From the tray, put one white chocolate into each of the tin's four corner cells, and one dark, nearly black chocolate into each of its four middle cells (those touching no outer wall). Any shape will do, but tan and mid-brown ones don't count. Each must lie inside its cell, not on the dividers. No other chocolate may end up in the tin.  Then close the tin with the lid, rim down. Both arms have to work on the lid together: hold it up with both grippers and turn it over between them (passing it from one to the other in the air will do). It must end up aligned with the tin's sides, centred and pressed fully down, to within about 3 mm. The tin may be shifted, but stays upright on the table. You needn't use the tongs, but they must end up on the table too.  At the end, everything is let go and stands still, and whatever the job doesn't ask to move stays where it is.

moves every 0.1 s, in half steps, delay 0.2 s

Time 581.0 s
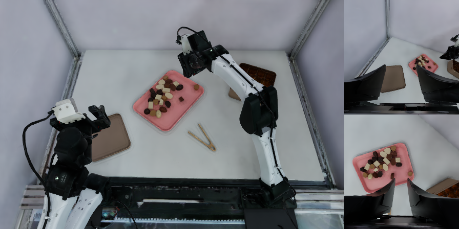C559 R510699422464575555581497558032 L427662353481507598596479520090

R446640469476468489506
R461626475479476492500
R474592478482482494500
R480562480487486498500
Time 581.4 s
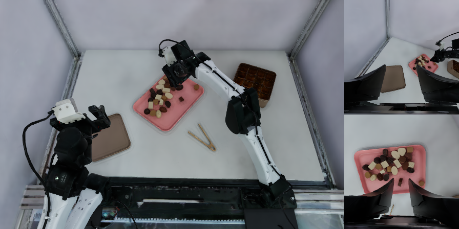C559 R498713419459580544570497571039 L427662353481507598596479520090

R483544480488488499500
R484542478487490500500
R486542479487490500500
R486542479487490500500
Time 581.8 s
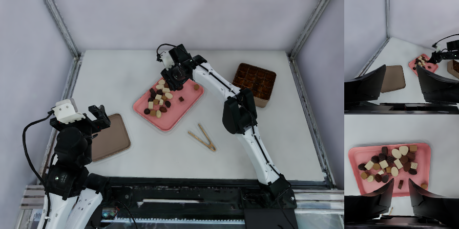C559 R497717419459581542568497573039 L427662353481507598596479520090

R487540480488490499500
R492536484491494498500
R498524489494496498500
R501506496
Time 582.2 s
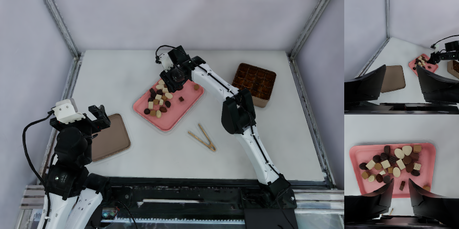C559 R495720417457582538566500575039 L427662353481507598596479520090

hold
R504500501
R504500501
R504502501
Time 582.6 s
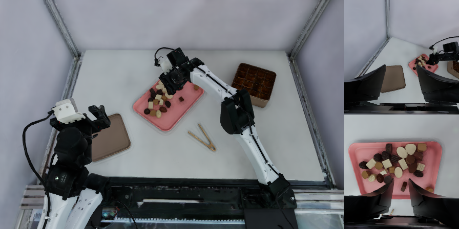C559 R495722416457583535564501577039 L427662353481507598596479520090

R504500501
R504500501
R504500501
R504502501
R504500501
R503498502
R500494503
R499492504
R500492503
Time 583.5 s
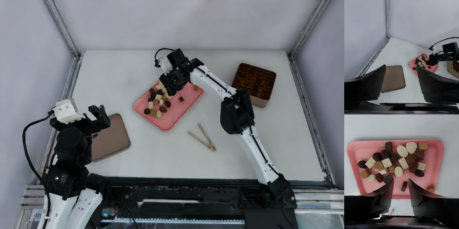C559 R495723416457584534564501577039 L427662353481507598596479520090

R499492504
R499492504
R497492498505496506500
R495492494508492509500
R491490488510488513500
R480466497517486520500
R472448511520488523500
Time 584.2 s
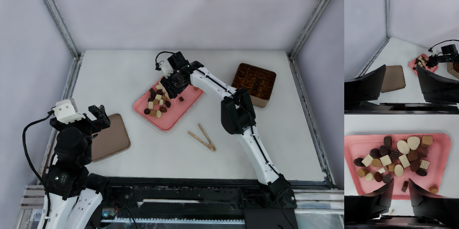C559 R497728413459585532564502577039 L427662353481507598596479520090

R471442515520490520500
R473446519517492518500
R480460513510494513500
R485468506507494510500
